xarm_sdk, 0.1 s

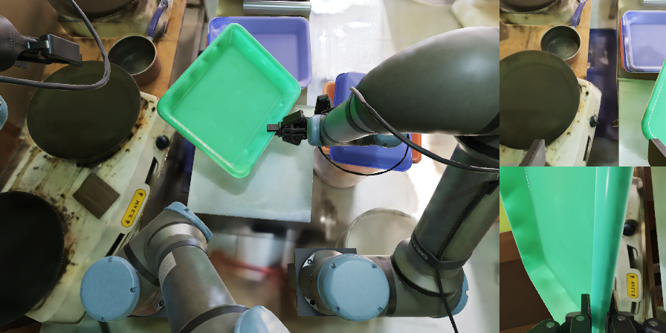R 398 -97 186, 0 100 -4, -19 -3 -98, 14. L 370 287 529, 44 -2 -90, -1 -100 2, 88. Camera 40 -51 945, 31 2 -95, -1 -100 -2
right.set_servo_cartesian([397.6, -96.7, 186.3, -92.1, 11.2, -0.3])
right.set_gripper_position(134)
left.set_servo_cartesian([370.3, 287.0, 529.0, 179.0, -26.2, -0.4])
left.set_gripper_position(850)

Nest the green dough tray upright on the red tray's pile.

right.set_servo_cartesian([448.4, -90.8, 196.7, -88.0, 10.0, -10.5])
right.set_gripper_position(0)
